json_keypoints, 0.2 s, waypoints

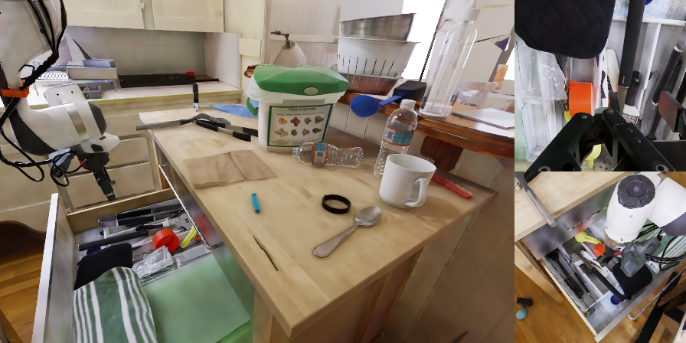R 395 175 -162, 12 -3 -99, 20 98 -1, 46. Camera 197 -634 310, 66 58 -47, 68 -73 4
{"arm": {"points": [380.6, 178.7, -43.2, 388.5, 142.4, -162.0, 401.6, 207.0, -162.5]}}

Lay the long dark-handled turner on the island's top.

{"arm": {"points": [395.9, 188.9, -86.0, 403.8, 153.4, -205.0, 418.3, 217.4, -205.0]}}
